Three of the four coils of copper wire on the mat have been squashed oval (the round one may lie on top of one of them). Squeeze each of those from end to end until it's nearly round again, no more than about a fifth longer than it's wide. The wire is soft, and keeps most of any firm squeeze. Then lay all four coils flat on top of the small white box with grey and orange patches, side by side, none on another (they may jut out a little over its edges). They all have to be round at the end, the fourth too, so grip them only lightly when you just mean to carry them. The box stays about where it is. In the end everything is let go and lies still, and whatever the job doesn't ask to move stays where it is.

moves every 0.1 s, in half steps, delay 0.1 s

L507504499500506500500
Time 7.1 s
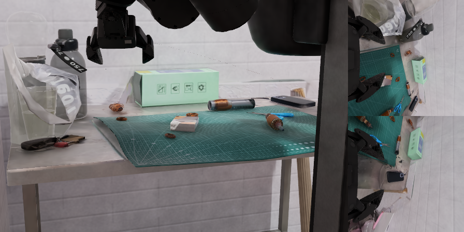C513 R622533595458559569586500551093e643523479 L469533522498558582600498504092e515494400

L512508496500510500500
L526522489498522499500e456448470
L540528486496534499500e434434465
L553546476480544503500
L562548475469550507500
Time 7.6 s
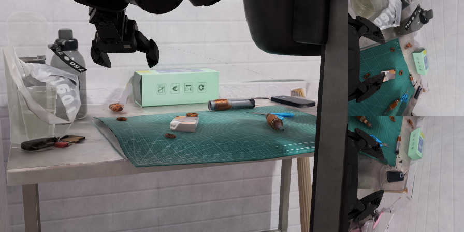C513 R622533595458559569586500551093e643523479 L476536520513560579599499485092e504486397

L565546478460552514460
L565548478451554521460
L562546484451556530460
L558548489454556535472
L551556490457554539488
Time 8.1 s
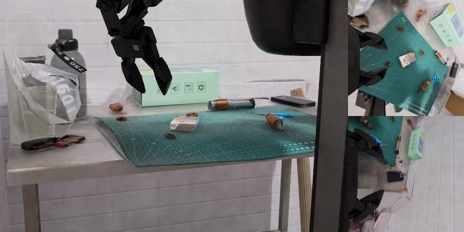C513 R622533595458559569586500551093e643523479 L490551513527589537583499444053e466481413

L535558494461552545495e379488770
L513562490462542545500e414458795
L485548483468530543500e437444738
L459554473462530556500e463444754
L438548471467524556500e476440717
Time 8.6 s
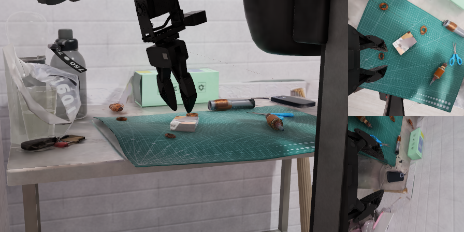C513 R622533595458559569586500551093e643523479 L506561515522596515567496425045e446484452

L428540475471520551500e486442680
L423524482478516545500e490446632
L431512490486510535500e494456586
L456504497493504519500e497472540
L486502499
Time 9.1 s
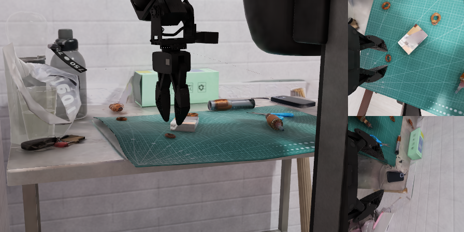C513 R622533595458559569586500551093e643523479 L498567512501600501560500420045e444479477

hold
hold
hold
L498504499
L499510497
L500510496500498500500
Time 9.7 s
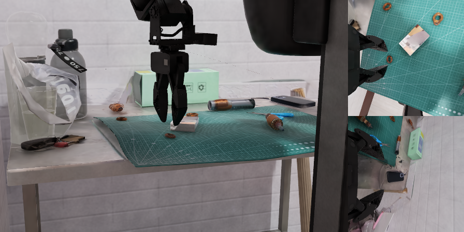C513 R622533595458559569586500551093e643523479 L497567512499600500559501420045e444478478

L502510494e495482502
L500512496500496500500e493478506
L498510495
L498510495
L501510498500496500500
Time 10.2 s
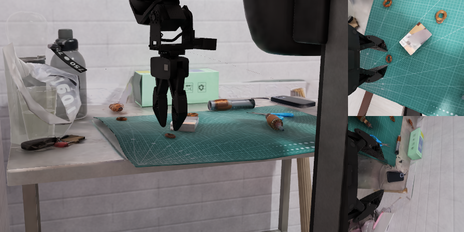C513 R622533595458559569586500551093e643523479 L497570511499600500561501421045e443475479

L501510496
L500510496e498484506
L501510496500498500500e497482507
L497510497
L500510496
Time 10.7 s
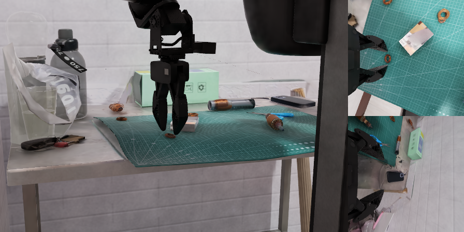C513 R622533595458559569586500551093e643523479 L497572511499600501563501422045e443474479

L501510498
L501510498
L503510499e499490508
L503510499e498488510
L500500500
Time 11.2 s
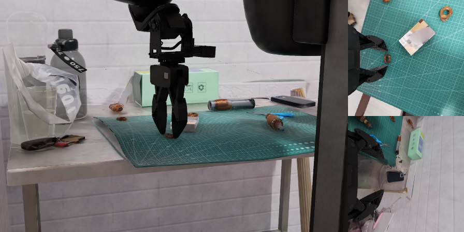C513 R622533595458559569586500551093e643523479 L497574511499600501563501422045e443474480

hold
L500498500
hold
L504498500
L508498501
L508498501500498500472
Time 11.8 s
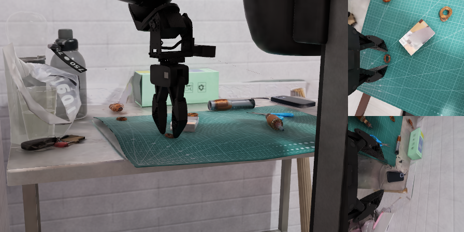C513 R622533595458559569586500551093e643523479 L497574511499600500563501422045e443472480

L504498501500498500472
L501500503500500500479
L501500503500500500490e498490506
L500500500500500500490e499490504
L500500500500500500490
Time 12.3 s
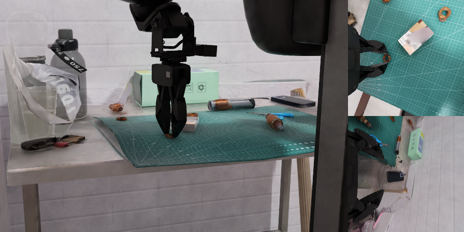C513 R622533595458559569586500551093e643523479 L498574511499600500564501423028e443472482

hold
hold
L501490498500500500507
L501480498
L501458509500504500500
L503438519500506500500
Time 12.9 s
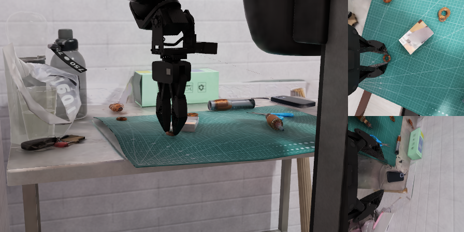C513 R622533595458559569586500551093e643523479 L498571510499600499563500423028e443471483

L520446558504510500500
L536464588504514500500
L543482601504514501500e542478605
L545494604502514501500e551476604
L534508587502514501500
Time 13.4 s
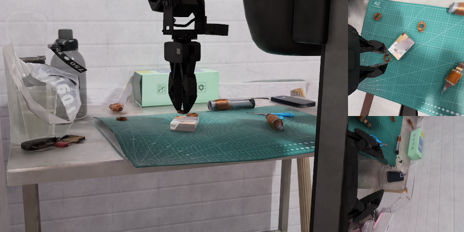C513 R622533595458559569586500551093e643523479 L506562526500600500555499417028e448466498

L528518569502510501500
L518522535499506502500
L507522516e514482523
L499514502e504478510
L492504503
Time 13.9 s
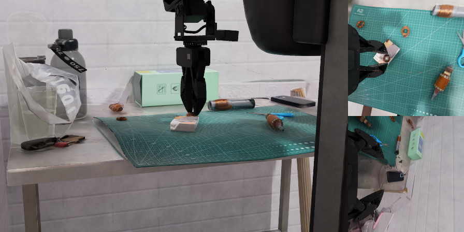C513 R622533595458559569586500551093e643523479 L512566538500600500550500413028e456465510

L497500503
L499498504
L499498504
hold
hold
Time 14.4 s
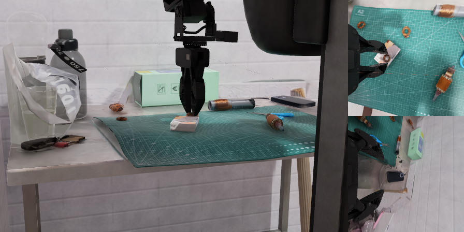C513 R622533595458559569586500551093e643523479 L511566538499600500550500413028e456464511

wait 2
L499504502
L499508502
L500512500
L501512498e503484508
L501512498e503480508
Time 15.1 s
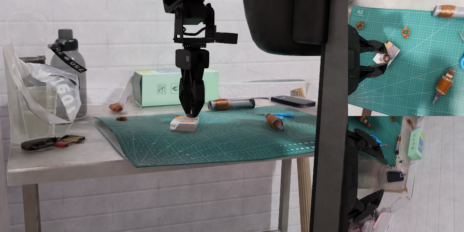C513 R622533595458559569586500551093e643523479 L511568539500600500550500413028e456464511

L496508500
L498510499
L500510500
L501508496
L500506496e500486504
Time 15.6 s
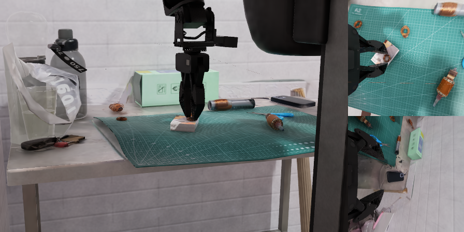C513 R622533595458559569586500551093e643523479 L511570539499600500550501413028e457463512

L500500500
L500500500
hold
hold
L501500498500500500514
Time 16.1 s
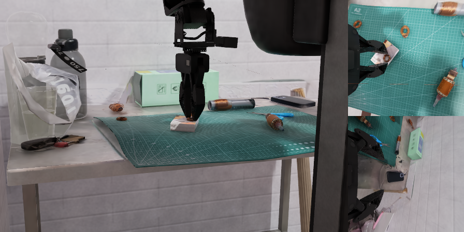C513 R622533595458559569586500551093e643523479 L511570539499600500550501413028e458461513

L501500498500500500508
L500500500500500500506
hold
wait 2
L500488500
L500478500
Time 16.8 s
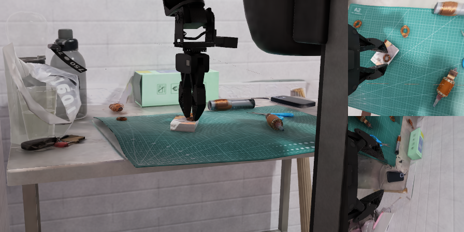C513 R622533595458559569586500551093e643523479 L511570539499600500550500413036e457460513

L475462507502502501500
L453452516502506501500
L417466529503522499500
L392484534503538499500
L382496526500548500514e458434432
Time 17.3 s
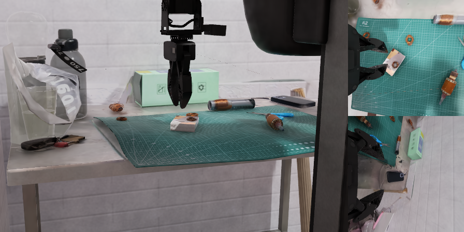C513 R622533595458559569586500551093e643523479 L501562544500600502541501409036e452453507

L408496510497540503514e473446450
L394498507496550505511e475454445
L385504519497560501505
L365508519499560504500
L390528516499550504500
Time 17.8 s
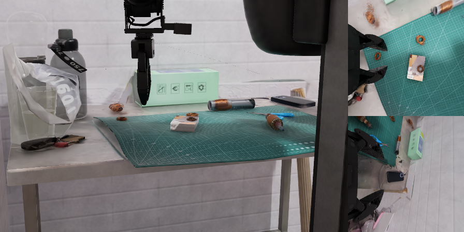C513 R622533595458559569586500551093e643523479 L477562551501600502492502400049e445443494

L420548511499542504500
L460548503499526502500
L484538498499510502500e501526509
L498518499e499518502
L500504500
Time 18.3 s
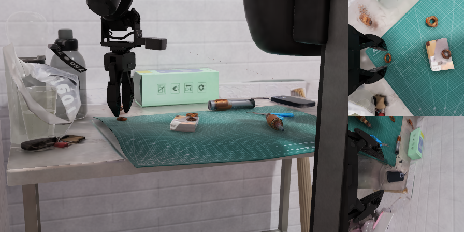C513 R622533595458559569586500551093e643523479 L463571553500600501465501406050e445445493

hold
hold
hold
L497502501500508500500
L497506501500516500500
L496508500500518500500
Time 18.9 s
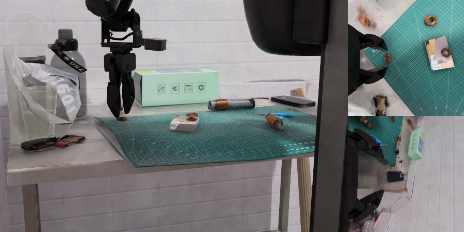C513 R622533595458559569586500551093e643523479 L463571553500600501463501407050e444446493

L496508500500520500500
L496510500500512500500
L498512499
L501512498
L500510500
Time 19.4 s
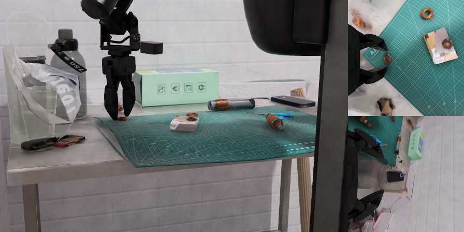C513 R622533595458559569586500551093e643523479 L463573553501600501452501412050e445447495

L500500500
L500500500
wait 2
L503500497
L506498496
L506498496497500501472
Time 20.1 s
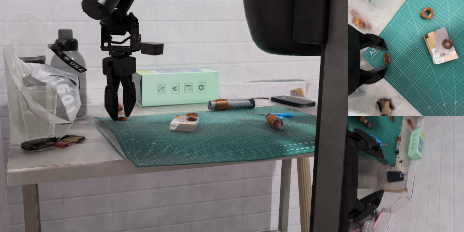C513 R622533595458559569586500551093e643523479 L463573553500600501452501412051e445447495

L503498499499500502472
L502498501500500500478
L503500499500500500489
L500500500500500500490
L500500500500500500490
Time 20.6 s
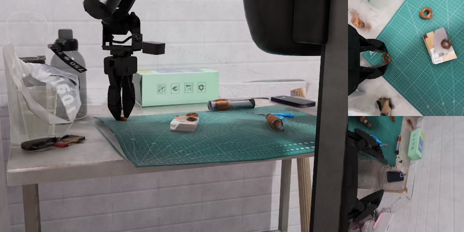C513 R622533595458559569586500551093e643523479 L463573553500600501452500412033e445446495

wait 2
L500488500500500500507
L500478500
L515454500501504498500
L527438498501508498500
L567450499500516500500
L603472496500520500500
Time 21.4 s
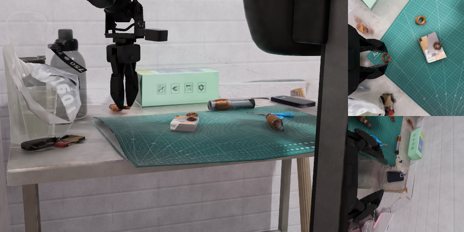C513 R622533595458559569586500551093e643523479 L467564552500600500449500414033e445443493

L624490492500524500500e513506531
L624496492500526500500e517514539
L629500489499526497500
L626498492501524498500
L605510490501520498500
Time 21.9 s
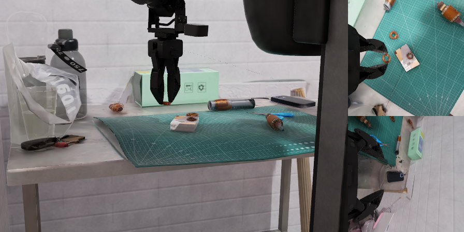C513 R622533595458559569586500551093e643523479 L496562551500600501433500426033e450443502

L588520490500518500500
L552526495498510499500
L527524498499506497500e509528514
L504516501e499520502
L503504499
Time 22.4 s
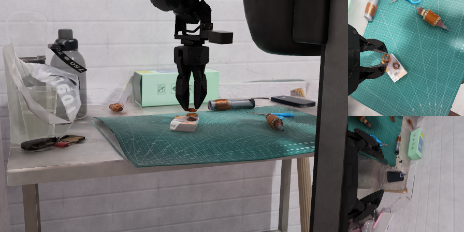C513 R622533595458559569586500551093e643523479 L511566549500600500425500434033e456446512

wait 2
L501504503
L501508503
L501510503
L501510503
L501512503
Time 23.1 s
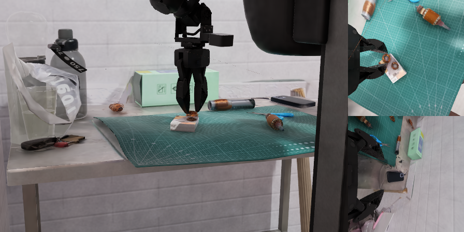C513 R622533595458559569586500551093e643523479 L511568549501600500425501434033e456448512

L499510502
L499510502
L499510502
L499508502
L499506502
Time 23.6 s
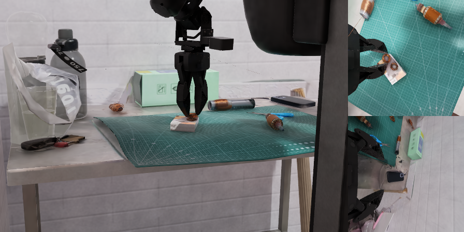C513 R622533595458559569586500551093e643523479 L512570549501600500425501434033e457449513

L500500500
hold
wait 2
L500500500500500500514
L500500500500500500508
L500500500500500500505
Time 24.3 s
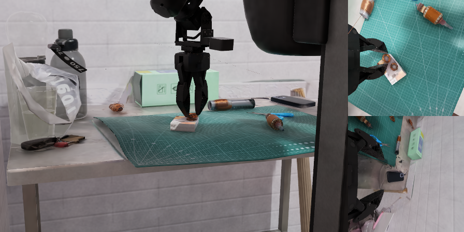C513 R622533595458559569586500551093e643523479 L512570549501600500425501434038e457449513

hold
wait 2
L500490500
L500480500
L500464517500502500500
L502452533500504500500
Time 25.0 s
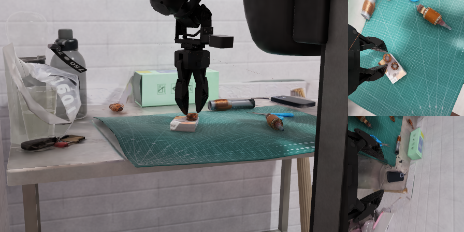C513 R622533595458559569586500551093e643523479 L511568549501600500425500434041e457448513

L501464572502510501507
L502484598502514501507
L499514588502514501505e533526537
L500536565502512501500e530538532
L500540528500508500500
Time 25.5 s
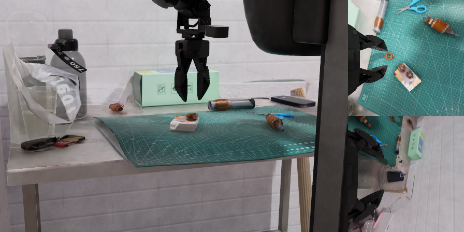C513 R622533595458559569586500551093e643523479 L512563565501600501419501442046e461447517

L502528512
L501514503
L502506501
hold
hold
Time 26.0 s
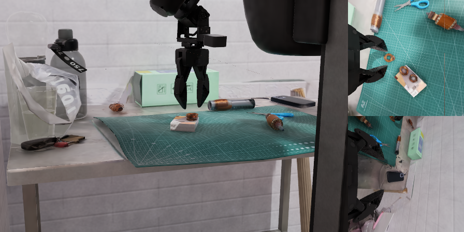C513 R622533595458559569586500551093e643523479 L512569569500600501417501445046e464451520

hold
L502504501500506500500
L504508500500512500500
L503510499499514502500
L501510498497508501500
L500510500
L500512500
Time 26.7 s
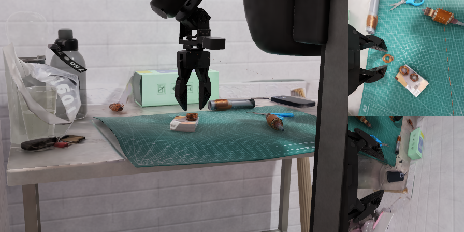C513 R622533595458559569586500551093e643523479 L513571569500600500413500452046e466452521

L501510498
L498510499
L497512501
L500510500
L501510498
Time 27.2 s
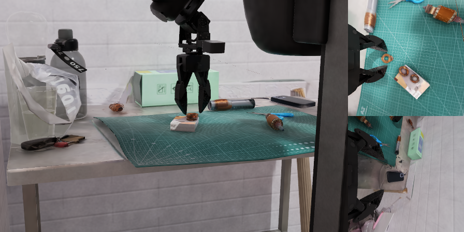C513 R622533595458559569586500551093e643523479 L512573569500600500413500451046e466453522

L500510500
L498510499
L497510501
L499510502
L500510500
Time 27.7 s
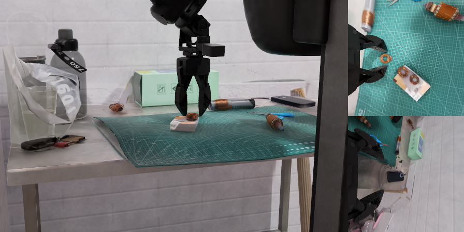C513 R622533595458559569586500551093e643523479 L512575569500600500413500451046e467454523

L500510500
L500500500
L500500500
L498498499
L499496497
L499498497
hold
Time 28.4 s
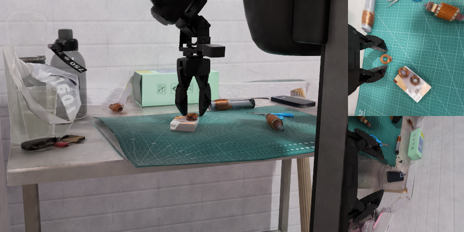C513 R622533595458559569586500551093e643523479 L513576569500600500413500452047e467455523

hold
hold
L496492499500500500484
L495486496500498500484
L496490499500498500488
L500496500500500500495
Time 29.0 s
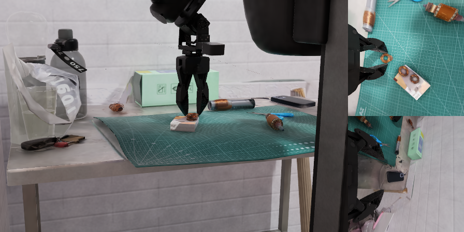C513 R622533595458559569586500551093e643523479 L512574569500600500413500451035e467454522

hold
hold
L500490500
L500482500500498500507
L499460497501484498500
L499442493503472499500
